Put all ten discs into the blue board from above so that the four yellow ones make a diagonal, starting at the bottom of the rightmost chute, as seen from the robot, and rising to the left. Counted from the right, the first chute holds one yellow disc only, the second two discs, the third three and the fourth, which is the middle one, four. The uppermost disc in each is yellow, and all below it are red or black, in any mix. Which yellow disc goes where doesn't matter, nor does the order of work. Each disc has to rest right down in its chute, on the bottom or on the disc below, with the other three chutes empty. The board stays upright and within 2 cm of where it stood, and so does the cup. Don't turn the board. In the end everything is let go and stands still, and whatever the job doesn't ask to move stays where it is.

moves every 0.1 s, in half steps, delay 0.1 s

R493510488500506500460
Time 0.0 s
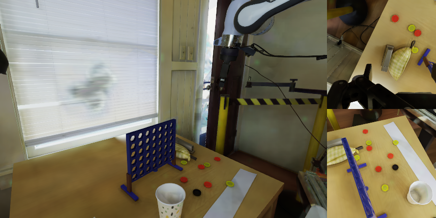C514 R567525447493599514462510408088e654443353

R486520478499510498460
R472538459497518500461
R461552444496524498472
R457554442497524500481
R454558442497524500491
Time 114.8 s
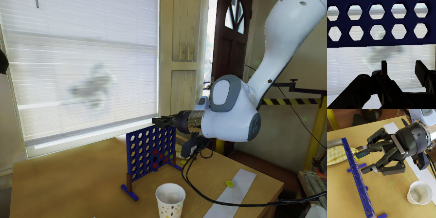C514 R494553403430520569430498429046e616451356

R614528480476506468500
R614534482475506469500
R609538486475504469500
R609542489475504469500
R607544493475504469500
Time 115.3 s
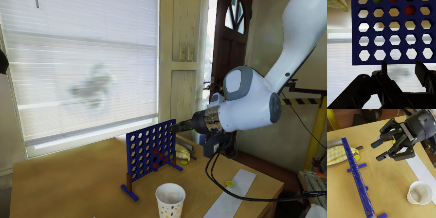C514 R510561400437543565427498431046e626446355

R605542494473504470500
R602544494473504470500
R602544494471504471500
R598544492473504473500
R598544492473504473500
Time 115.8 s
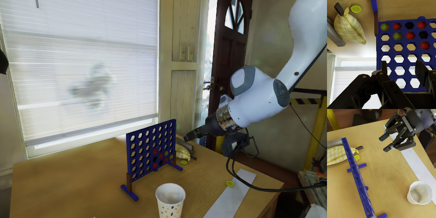C514 R526571400449563558425499434046e632445355

R598546492470502473500
R594544492471502474500
R594544492469502475500
R593546491469502475500
R589546489469502475500
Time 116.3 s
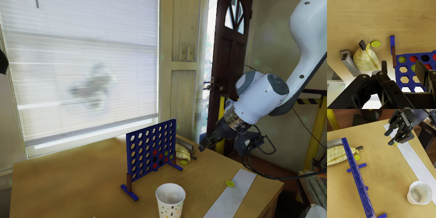C514 R541582400462580547422500437046e633445358

R586550488469502475500
R585556487468502477500
R580558488468500477500
R578564487466500478500
R573568488466500478500
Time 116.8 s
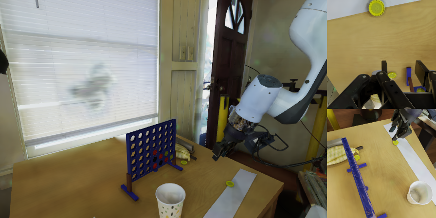C514 R556592400478592532420502440046e633445361

R567570490467500479500
R554572489467500479500
R540568490470500483500
R529562489472500486500
R520550490479498488500
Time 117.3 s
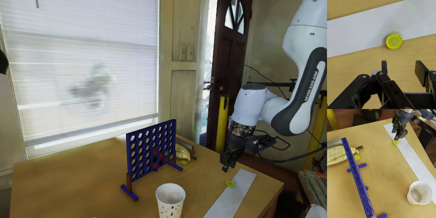C514 R567605399492599513419501442046e627448367

R515540496483498490500
R508532501488498491500
R502526503490498493500
R500524503492498493500
R500522503492500493500
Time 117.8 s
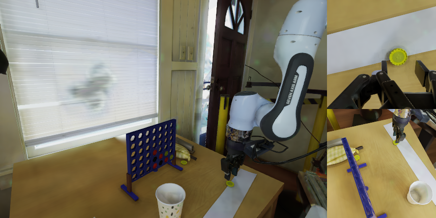C514 R569612398497600503418500442046e622451372

R501516502494500495500
R501516502495498496500
R500516503
R501512504
R501506504
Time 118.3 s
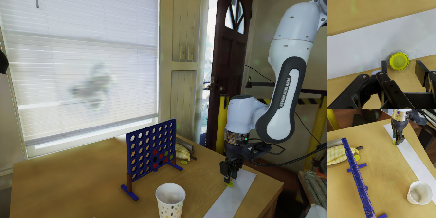C514 R569616397500600500418500442046e620454376

R501502504
R500498507
R500498507
R500498507
R502498506
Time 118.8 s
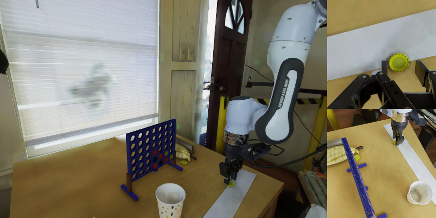C514 R569617397500600500419500442046e619454377

R504498505
R502498503
hold
hold
hold
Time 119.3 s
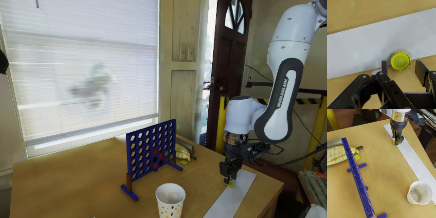C514 R569617398500600500419500441046e619454377

hold
R499504498
R499510498
R499516498
R495520496
R495520496
R492516496
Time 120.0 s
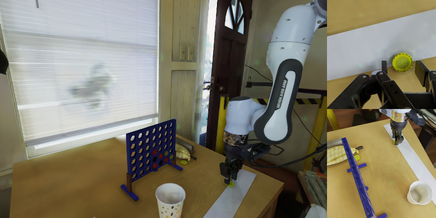C514 R570618398501600500419500442046e618455377

R490512497
R490508497
R492506499
R493506498
R496504498
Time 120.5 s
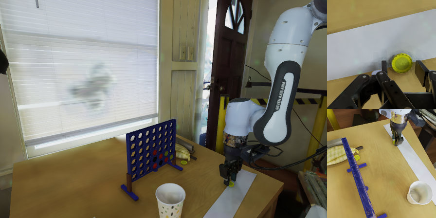C514 R569619398500600500419500441046e617456377

R498502497
hold
hold
hold
hold
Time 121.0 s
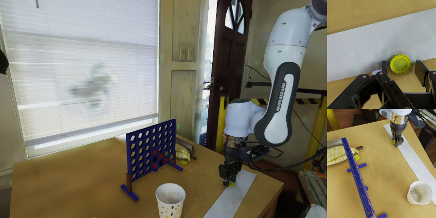C514 R569620398500600500419500442046e616456378

hold
hold
hold
hold
R500500500500500500460
R500500500500500500460
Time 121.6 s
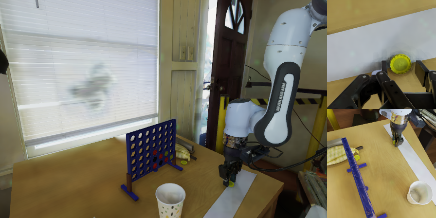C514 R569620398500600500419500442045e616456378

R500500500500500500460
R500498500500500500467
R498484501500500500470
R496470501500500500470
R481440502508500504470
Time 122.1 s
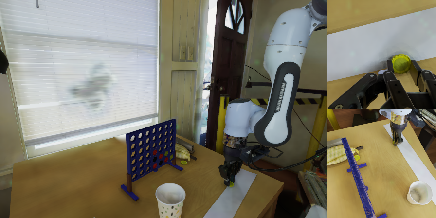C514 R569619398500600500419500442031e617456377

R470412503513500508490
R452390503525498516490
R442378499534496522490
R436378495542494526490
R431380494543496531490
